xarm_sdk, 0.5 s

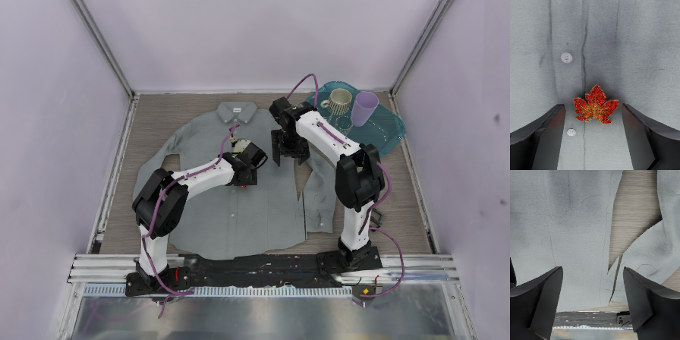R 330 -155 111, 15 -1 -99, -5 -100 1, 63. L 320 18 27, 51 2 -86, -5 -100 -5, 59. Camera -158 -7 980, 47 -3 -88, -10 -99 -2
right.set_servo_cartesian([330.4, -155.0, 111.0, 179.6, -8.9, -2.6])
right.set_gripper_position(608)
left.set_servo_cartesian([320.5, 18.2, 26.9, -176.5, -30.4, -4.9])
left.set_gripper_position(566)

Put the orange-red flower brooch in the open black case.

right.set_servo_cartesian([331.5, -110.7, 105.0, 179.6, -9.0, -2.7])
right.set_gripper_position(617)
left.set_servo_cartesian([315.5, 40.0, 122.2, -181.6, -35.1, -5.5])
left.set_gripper_position(573)
